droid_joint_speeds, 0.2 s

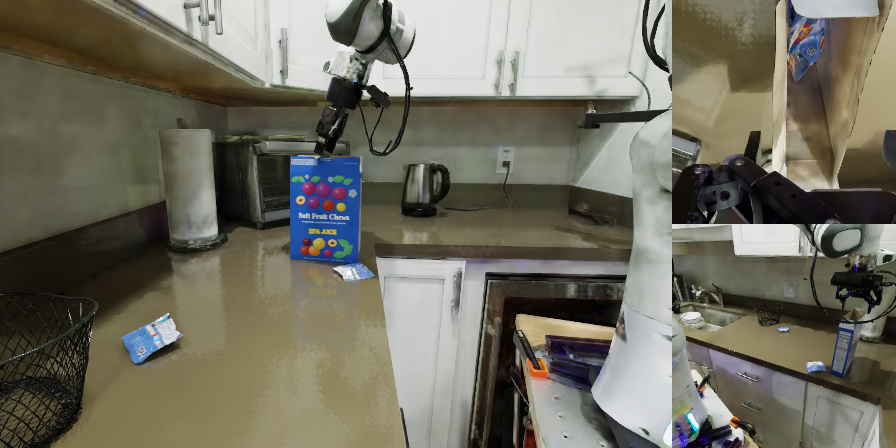R joints 1 5 -29 -112 19 131 -47, 590 -264 258, 33 5 -94, -15 99 0, 89. Camera 239 533 289, 36 -91 -23, -93 -37 1

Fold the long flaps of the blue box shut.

[-0.02, 0.00, 0.02, -0.01, -0.01, 0.01, 0.00, 0.00]
